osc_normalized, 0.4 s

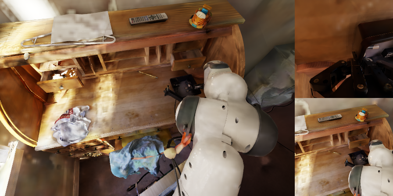R 582 461 226, 4 61 -79, -93 30 19, 7. Camera 3 179 1026, 26 42 -87, 85 -53 0

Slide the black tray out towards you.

[0.004, -0.087, -0.034, -0.024, 0.015, -0.038, 0.99]
